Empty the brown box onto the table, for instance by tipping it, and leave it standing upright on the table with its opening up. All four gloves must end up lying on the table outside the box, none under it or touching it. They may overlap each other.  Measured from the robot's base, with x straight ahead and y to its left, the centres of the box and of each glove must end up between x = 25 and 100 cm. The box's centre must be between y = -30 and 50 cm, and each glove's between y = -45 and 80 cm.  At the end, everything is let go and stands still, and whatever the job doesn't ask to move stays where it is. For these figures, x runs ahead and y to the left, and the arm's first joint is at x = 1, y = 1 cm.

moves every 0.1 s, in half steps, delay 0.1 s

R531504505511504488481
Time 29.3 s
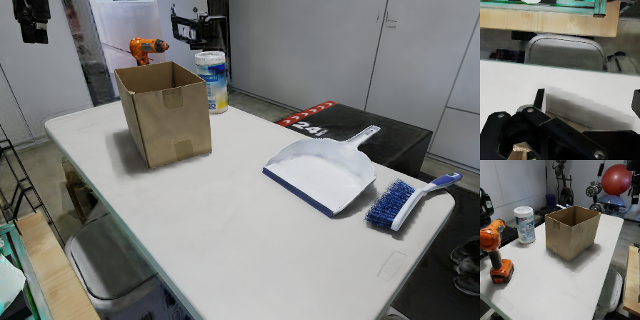C533 R386531408491597478426508567088e345471314

R561506509521510479481
R557506504519510480484
R570506498524512474493
R583508498528514469500
R567506495524512474500
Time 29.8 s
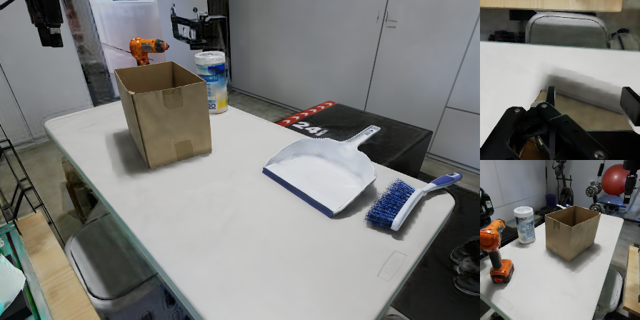C533 R394532411499599488429508570070e343472312

R572508491527514471500
R580508495530516468500
R565506493523514472500
R571508491525516472500
R582506496530516466500
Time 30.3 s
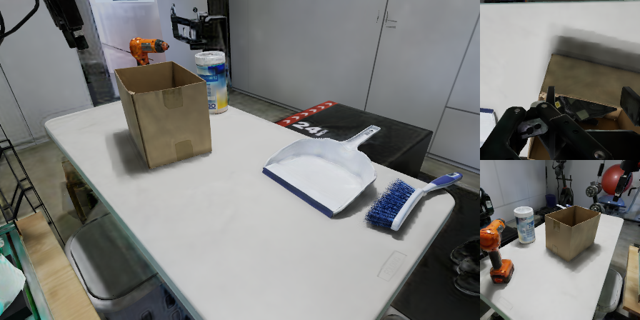C533 R407534413514599504435506576070e337476307

R567504495523514472500
R566506491524514474500
R564504491524514474500
R567504493524514474500
R549502490515512481500
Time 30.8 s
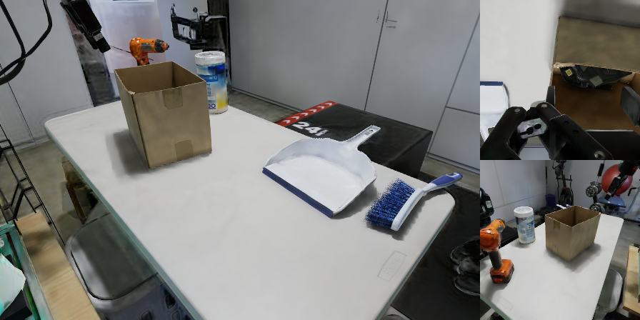C533 R419535415530594518442504581070e332479304

R543502489514510483500
R539498492512508484500
R538498493512508484500
R535498492510508484500
R531498491511508486500
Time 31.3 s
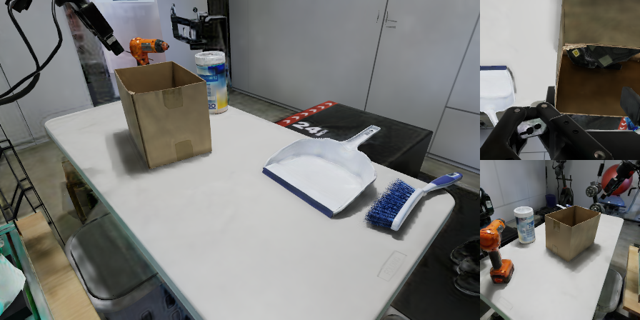C533 R426536416538589524445501583070e330481304

R529498491509508487500
R528498489509508487500
R528498489509508487500
R522498491507508489500
R516496489504506493500
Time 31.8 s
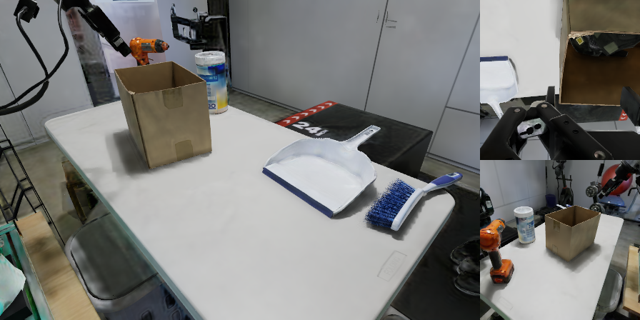C533 R430537416543586528447500585070e329481304

R512496490502504493500
R510494491502504493500
R508494491502504493500
R507494489500504494500
R506496492
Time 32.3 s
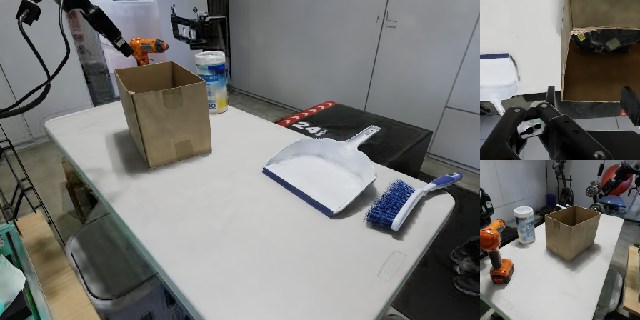C533 R431536416545585528448499585070e328482304

R505498494
hold
hold
hold
hold
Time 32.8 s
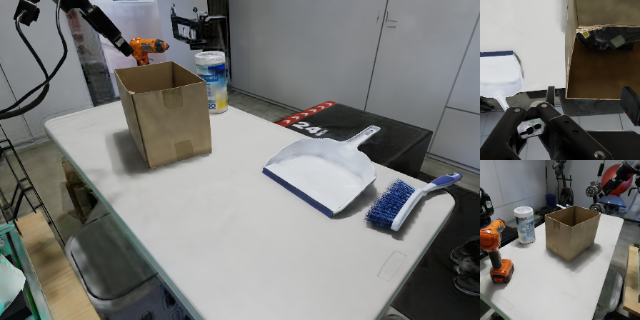C533 R432536415547584528449500586070e327482304

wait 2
R514526504
R529552508
R540572509
R546586515499500502492
R550588521499500504492
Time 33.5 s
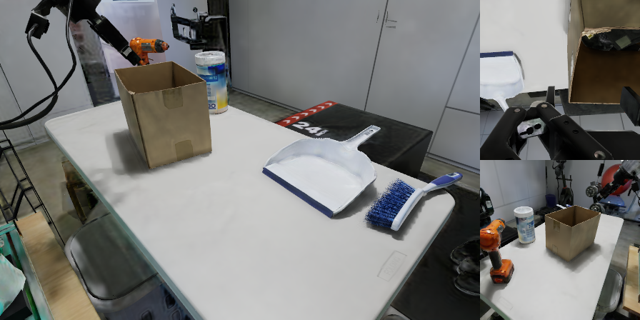C533 R436542415548583528449500586070e328480307

R549584525499500504494
R549584531499500502492
R550584535499500502492
R543574533499500502493
R541570532499500504488
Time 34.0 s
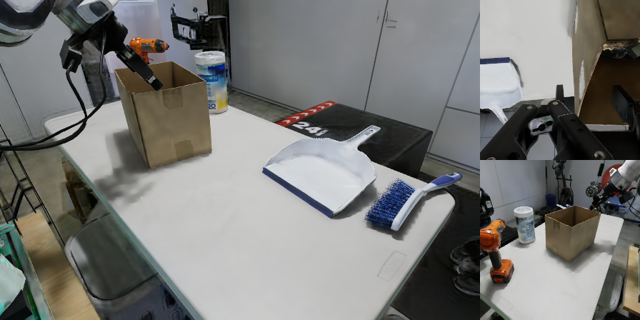C533 R444557418548583528449501586054e337473318

R538564530499500504488
R536554529501500504484
R531544528501500502493
R524528524501500502481
R516514520499500502487
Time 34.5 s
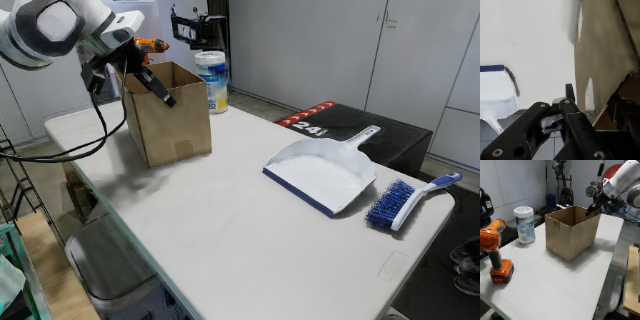C533 R450568421548583528449500586035e346469328

R511504516501500502466
R510500514501502502476
R507500510501502502478
R507500510501500502486
R506480507499500502495
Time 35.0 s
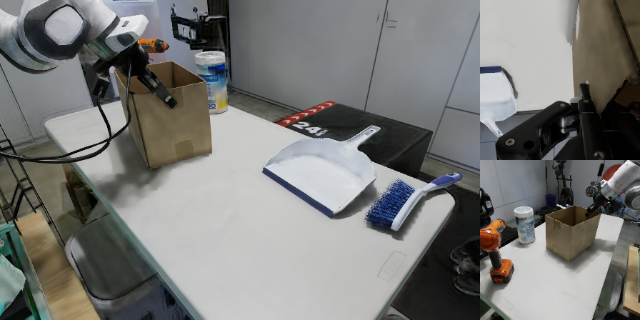C533 R450570423547584528449500586005e348469330

R506460505
R495432497
R485410492
R483420491
R483440493
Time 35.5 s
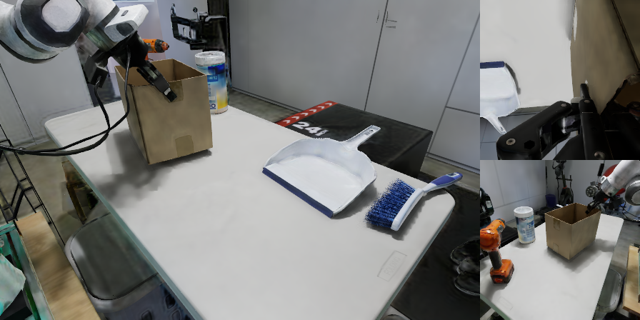C533 R451564422547584526450501587004e346469328

R486464496
R491480497
R491486498
R494488500
R496488501
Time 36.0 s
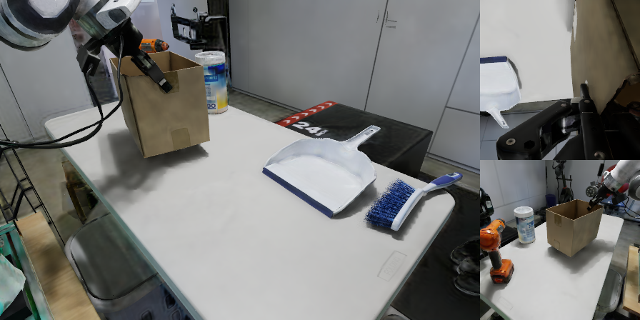C533 R449559422547584527450501586004e343470324

R499490502
R501494502
hold
hold
hold
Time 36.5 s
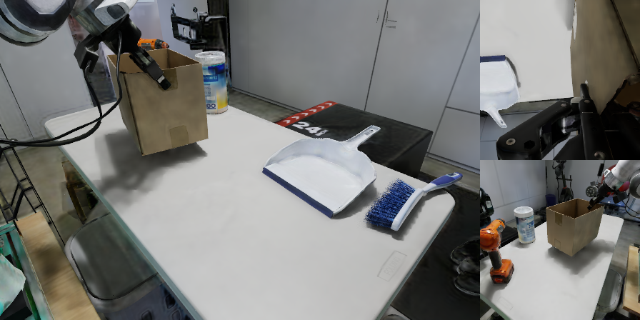C533 R449558422546584528449500586004e342471323

hold
R494468508487498491496
R486432515474494483496
R477404521463490474496
R475388522459492466496
R477392520456494465496
R479400519456496463496
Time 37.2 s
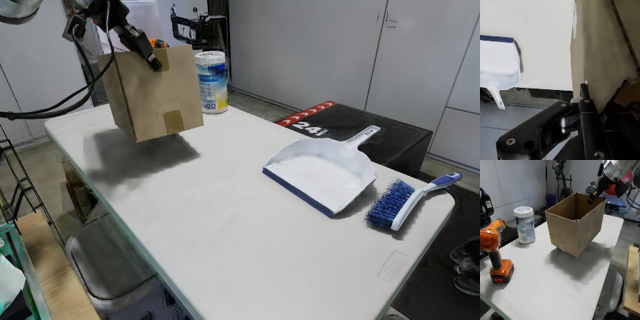C533 R443545426552583517444519580004e337472323

R482412522458496463496
R483418526458496463496
R481428529459498462496
R480434531459498462496
R477444536459498460496
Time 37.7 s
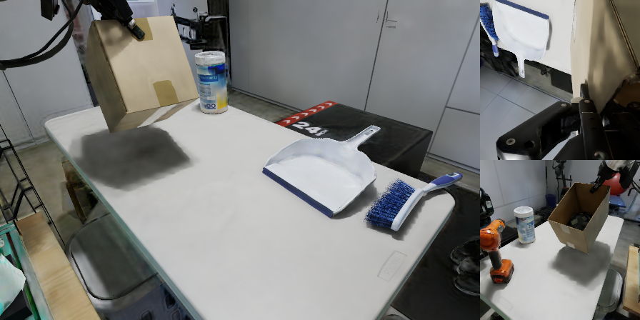C533 R435529430568573499446551566004e331475327

R476452538459496460496
R477462542461496460496
R476468545461496460496
R474476547463496459496
R473480548463496459496
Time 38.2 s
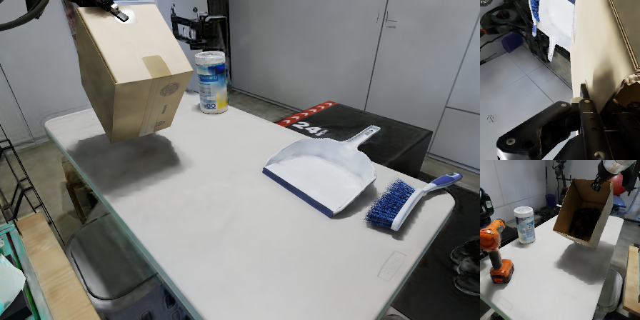C533 R426522435583554485457578546004e328476333

R473486548463496459496
R473488548463496459496
R471492548464496456496
R471494550464496456496
R471498548464494456496
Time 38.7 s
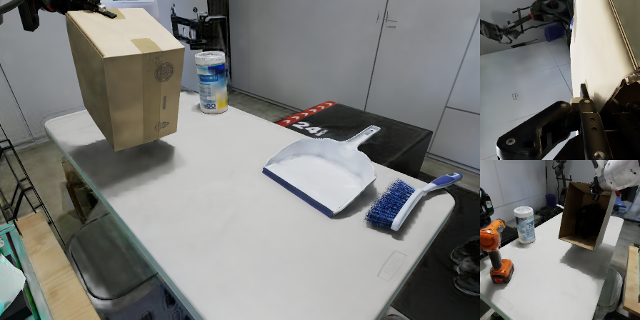C533 R417521442593530477475594523004e325479343

R471500548464494456496
R470502545463494455496
R470504545460494451496
R469506543458496450496
R469508543457496448496
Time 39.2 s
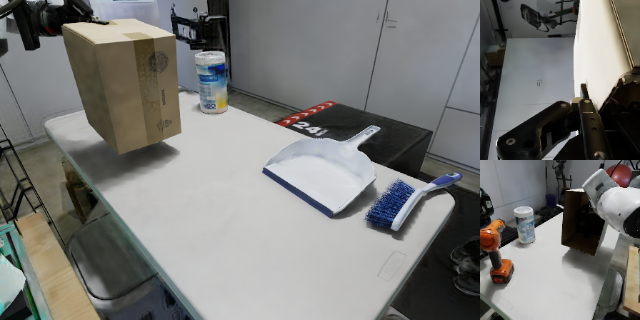C533 R409526448597505477495600501004e319485352

R469512543455496447496
R470516545455496447496
R471522544455496447496
R474526545455496447496
R478530544455498447496
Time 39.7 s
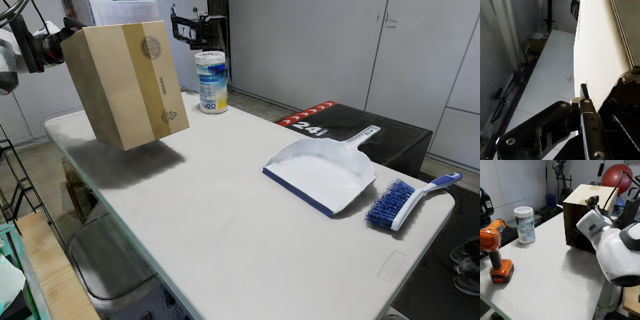C533 R402533453596477482519596478004e309499360

R480534544455498447496
R486530538460498451496
R495526531464498456496
R512508511473498466496
R527494494480498475496
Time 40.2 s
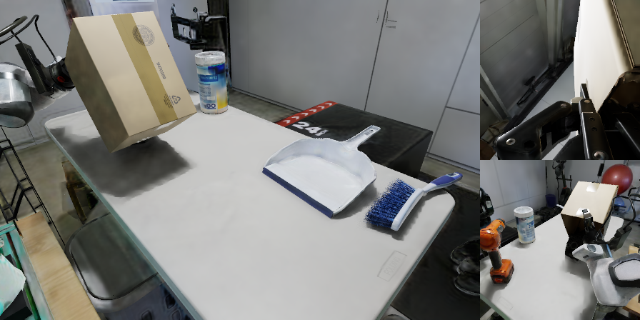C533 R399541457586450490542580457004e301515366

R546484474484498482496
R561482459486496488496
R572480447489494491496
R578486439489492493496
R569494446491490497496
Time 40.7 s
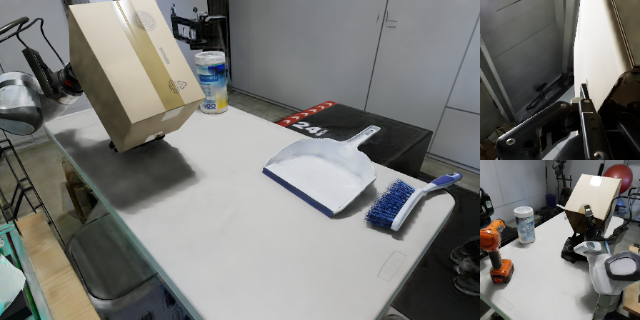C533 R406537450581442490547574452004e299518366

R571498445491490498496
R573500443492488500496
R575502442492488502496
R563506454493490504496
R557510460493490504496
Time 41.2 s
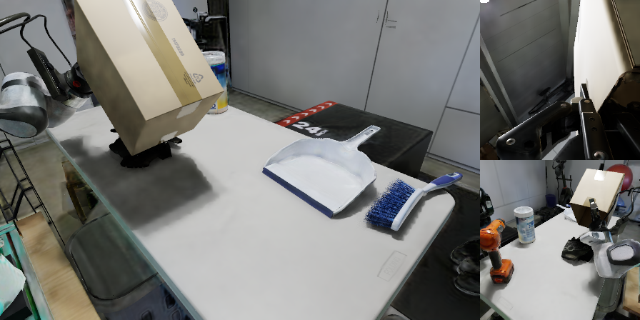C533 R417534439579439491549571450004e299516363

R551512468493490504496
R548512471493488504496
R544512474493490506496
R539512478493490506496
R535514483493490506496
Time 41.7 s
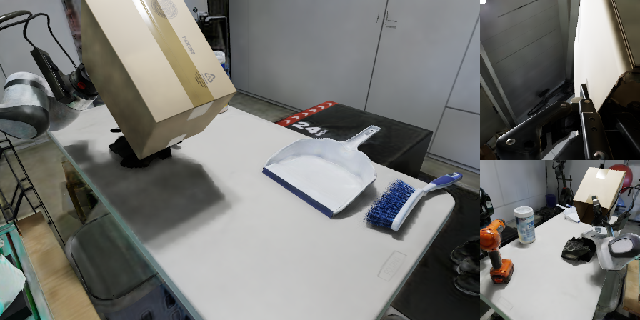C533 R423533432579439491550571450004e299515362

R533514486495490506496
R531516486495490506496
R531516486495490506496
R531516486493490506496
R529516491493490506496
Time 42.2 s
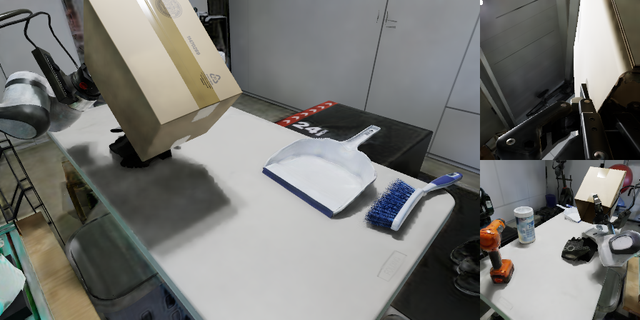C533 R426532430579439491549571450004e299514362

R524516495493490506496
R520518498495490506496
R519518501495490506496
R517518501495490506496
R517518501495490506496
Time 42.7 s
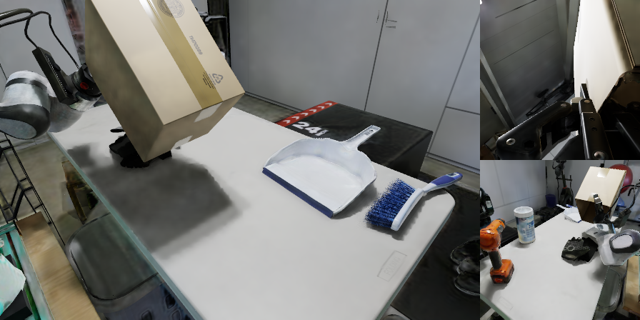C533 R427532429579439492550571450004e299514361

R516514499495492504496
R510510499497494503496
R506506498
hold
hold
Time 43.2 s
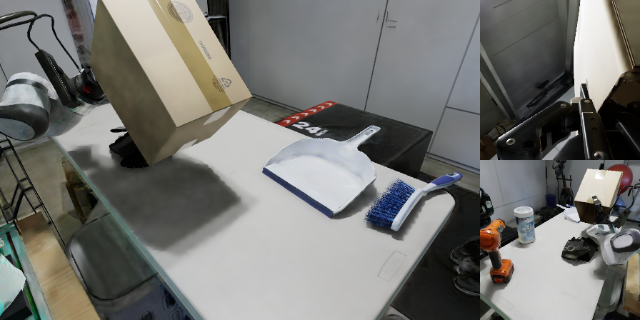C533 R430534428580441497550571450004e300511361

R497496503
R499496502
R498496501
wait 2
R518478482511502509496
R535460464521502521496
R553450447531502533496
R563454437535502540496
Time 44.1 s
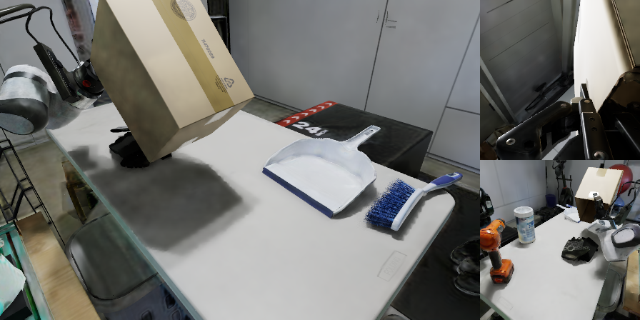C533 R432530426583444493547576455004e301508358

R568468434535504542496
R570478433535504542496
R553492453524502532496
R551492455524502530496
R551490455526502530496
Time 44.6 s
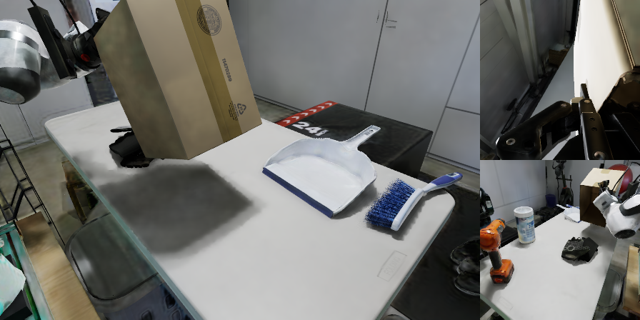C533 R444521414592467481527592474004e308494348

R542488465520502523496
R544486460522504525496
R549484454524504526496
R541486463520504523496
R546486457522504525496
